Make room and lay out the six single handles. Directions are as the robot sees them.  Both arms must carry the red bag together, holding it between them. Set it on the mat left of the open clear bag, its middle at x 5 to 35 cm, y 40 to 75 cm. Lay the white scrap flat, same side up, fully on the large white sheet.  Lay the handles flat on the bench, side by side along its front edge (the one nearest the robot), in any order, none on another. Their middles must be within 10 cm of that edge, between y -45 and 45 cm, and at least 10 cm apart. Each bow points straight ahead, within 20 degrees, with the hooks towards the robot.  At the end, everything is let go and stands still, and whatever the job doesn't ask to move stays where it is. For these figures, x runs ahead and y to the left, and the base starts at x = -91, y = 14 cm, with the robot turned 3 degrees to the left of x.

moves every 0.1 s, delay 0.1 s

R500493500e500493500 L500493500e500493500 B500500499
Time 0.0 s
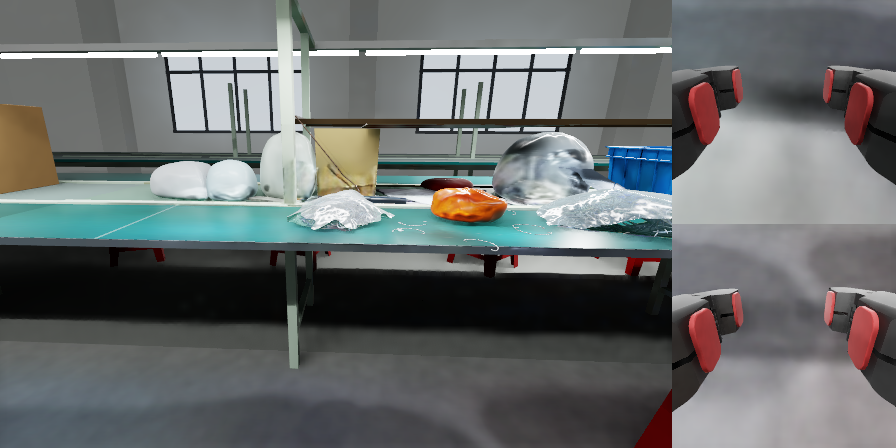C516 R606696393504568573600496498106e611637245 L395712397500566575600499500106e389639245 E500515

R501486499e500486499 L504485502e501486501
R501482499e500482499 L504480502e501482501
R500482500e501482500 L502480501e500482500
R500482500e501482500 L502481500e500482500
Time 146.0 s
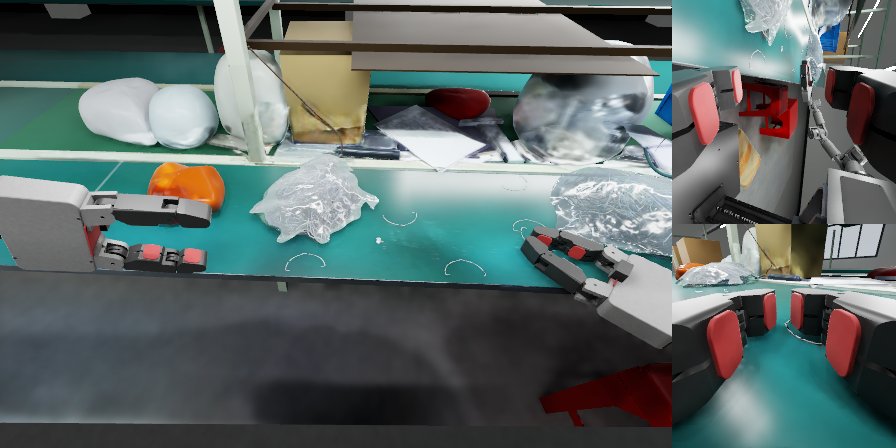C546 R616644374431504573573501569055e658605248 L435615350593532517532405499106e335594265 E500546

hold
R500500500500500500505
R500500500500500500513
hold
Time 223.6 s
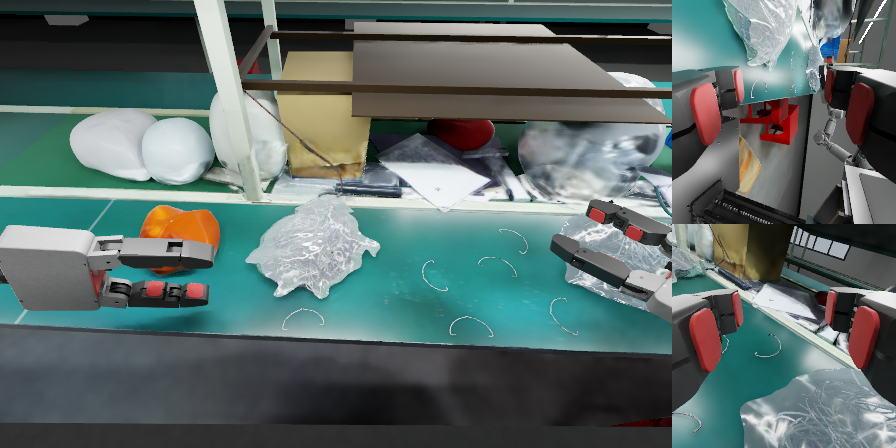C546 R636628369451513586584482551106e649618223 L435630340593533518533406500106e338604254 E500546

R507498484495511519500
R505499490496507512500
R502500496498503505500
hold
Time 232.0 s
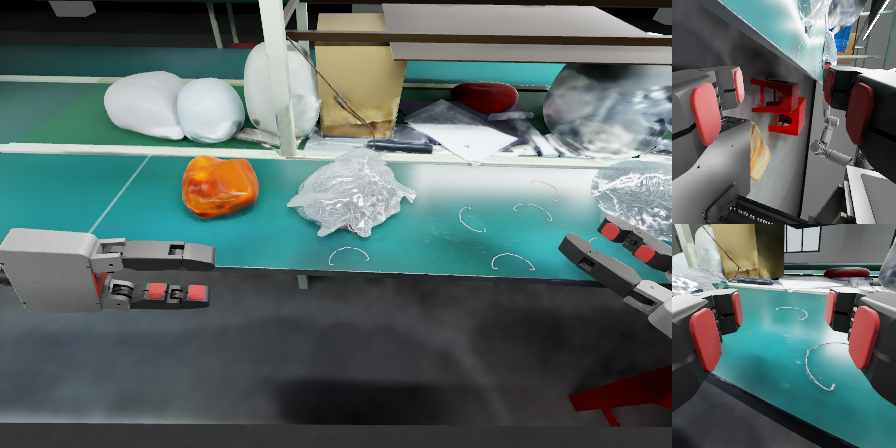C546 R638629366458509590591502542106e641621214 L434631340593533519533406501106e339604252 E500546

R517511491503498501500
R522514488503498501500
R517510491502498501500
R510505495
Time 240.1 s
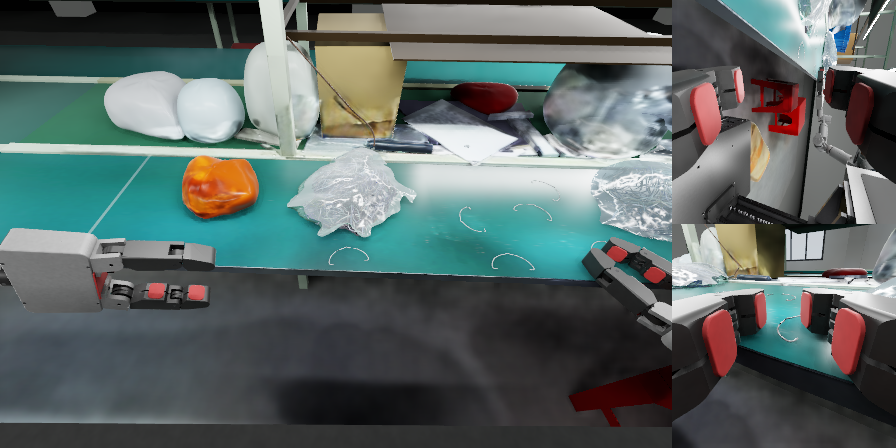C546 R647638362455504589589501545031e645621222 L434631340593533519533406501106e339604252 E500546

R500501500500500500514
hold
hold
R500500500500500500522
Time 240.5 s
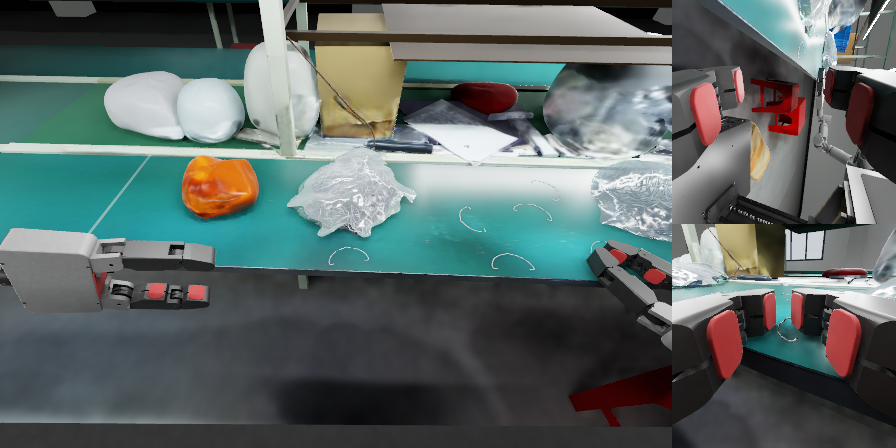C546 R647638362455503589589501545053e645621222 L434631340593533519533406501106e339604252 E500546

hold
R500501500500500500519
R500501500500500500495
R500500500500500500505
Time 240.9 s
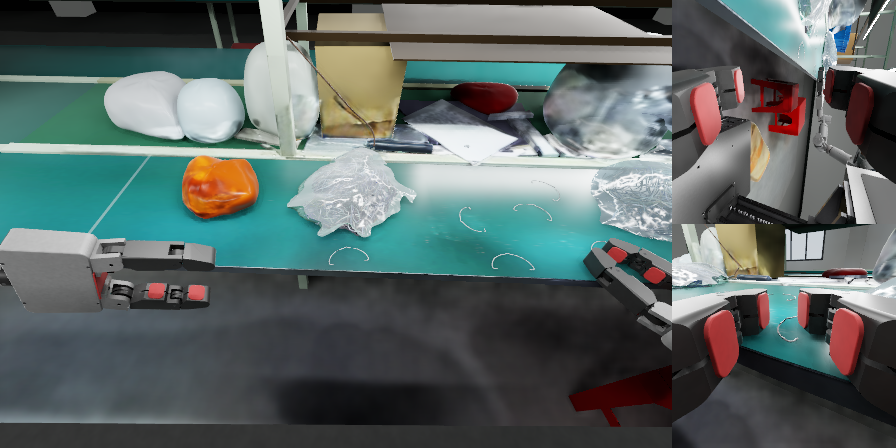C546 R647638362455503589589501545039e645621222 L434631340593533519533406501106e339604252 E500546

R500500500500500500512
hold
R500501500500500500519
hold
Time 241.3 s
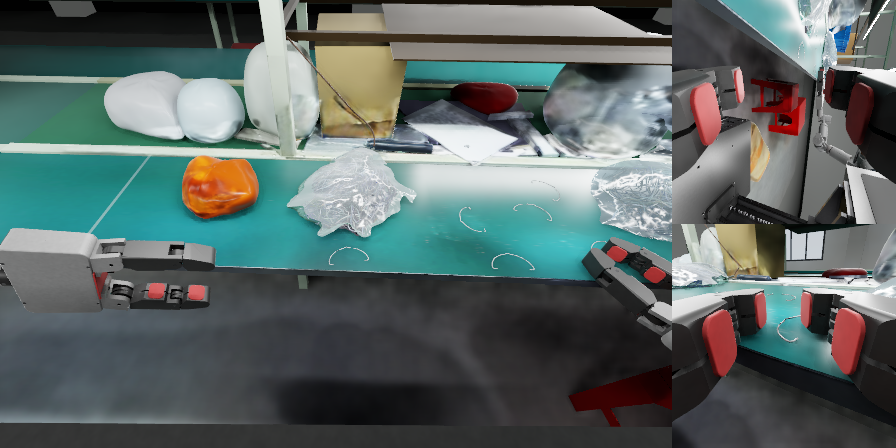C546 R647638362455503589589501545039e645621222 L434631340593533519533406501106e339604252 E500546

R500501500500500500507
hold
hold
R500500500500500500517
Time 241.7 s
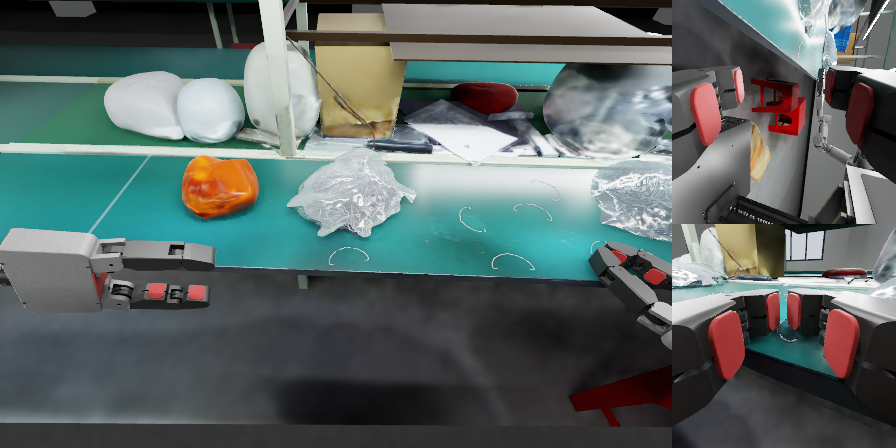C546 R647638362455503589589501545053e645621222 L434631340593533519533406501106e339604252 E500546

hold
R500501500500500500515
hold
hold
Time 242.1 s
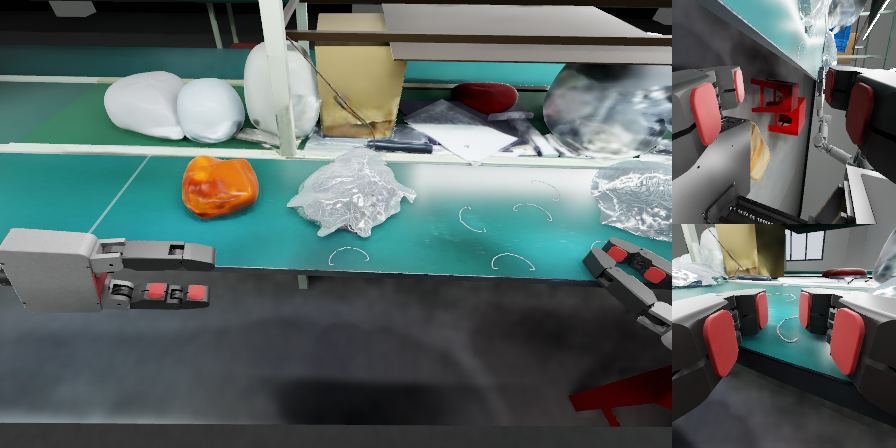C546 R647638362455503589589501545032e645621222 L434631340593533519533406501106e339604252 E500546

R500501500500500500518
R500502500
R500503500500500500517
R500504500500500500495
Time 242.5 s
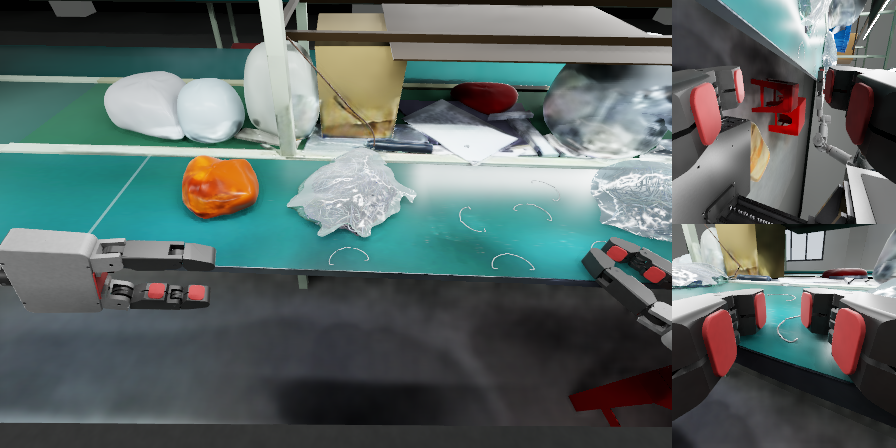C546 R647638362455503589589501545046e645621222 L434631340593533519533406501106e339604252 E500546

R500503500500500500505
R500503500500500500511
R500503500
R500504500500500500523
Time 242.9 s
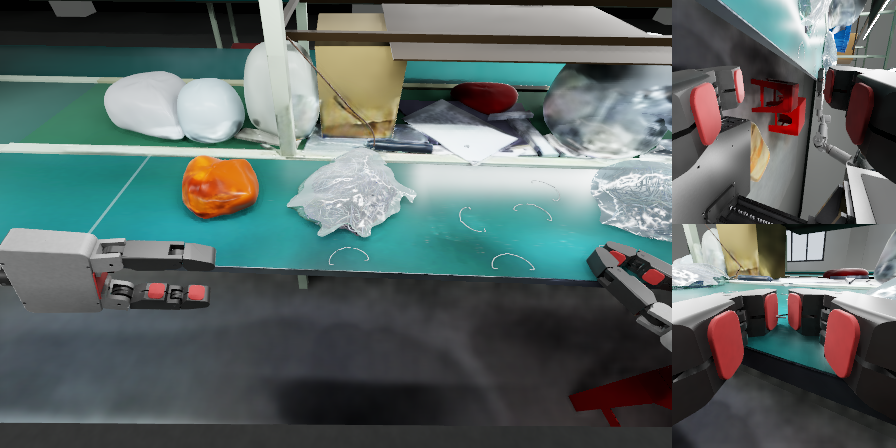C546 R647638362455503589589501545052e645621222 L434631340593533519533406501106e339604252 E500546

R500503500
R499501499500500500518
hold
R500502500500500500505
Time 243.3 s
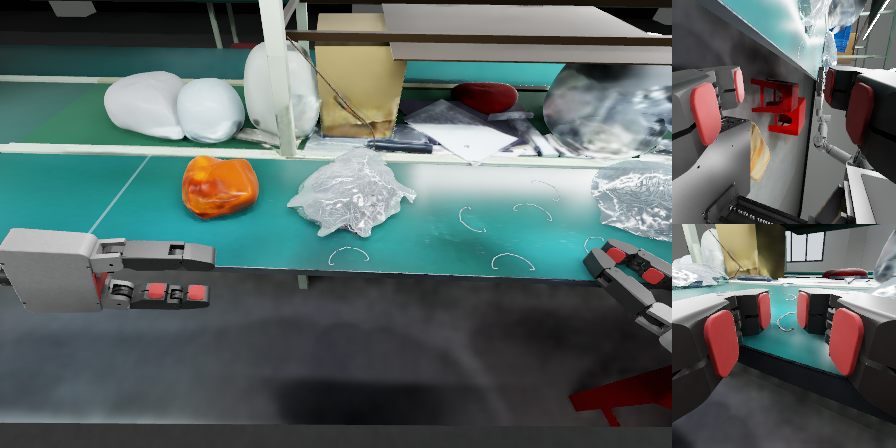C546 R647638362456503590590501544043e645621223 L434631340593533519533406501106e339604252 E500546

R500502500500500500510
hold
R500502500500500499510
hold
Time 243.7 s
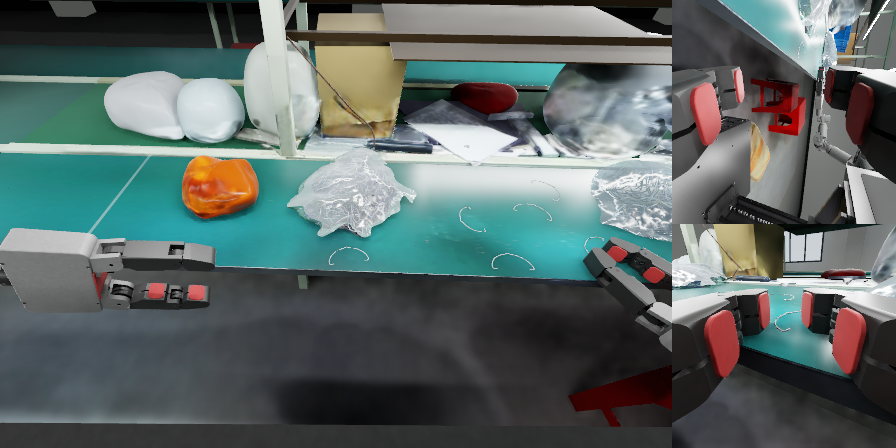C546 R647638362455503589589501545040e645621223 L434631340593533519533406501106e339604252 E500546

R500501500500500500507
hold
R500500500500500500505
hold
